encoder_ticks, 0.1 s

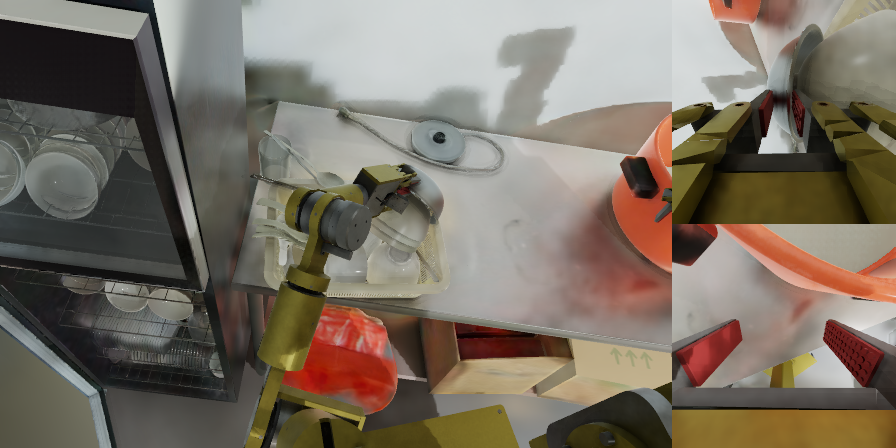R joints -58 83 -108 116 27 -143 -101, 410 -433 186, 0 1 -100, -71 -70 0, 83. L joints -108 -87 115 -111 -36 71 113, 577 127 219, 46 -72 -52, -27 44 -85, 22. Camera 38 465 939, 53 -20 -82, -20 -97 10
1393,2990,822,3370,2352,422,898,83,823,1054,3361,783,1642,2859,3336,22

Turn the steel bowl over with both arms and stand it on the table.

1395,2993,820,3368,2351,422,900,83,823,1054,3361,783,1642,2859,3336,21
